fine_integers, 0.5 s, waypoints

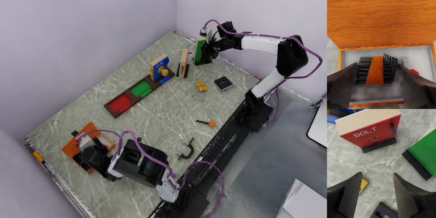R 356 -332 137, 74 22 -64, 22 -97 -7, 57. L 430 415 31, 89 2 -46, 3 -100 1, 73. Camera -47 446 939, 36 -41 -84, -75 -67 0
35596,-33235,13716,-26937,-2601,-12450,5665,42994,41498,3116,-26749,-469,-16290,7287

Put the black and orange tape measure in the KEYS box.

35582,-33217,13696,-26924,-2615,-12462,5650,43022,41527,2758,-26690,-614,-16371,3198
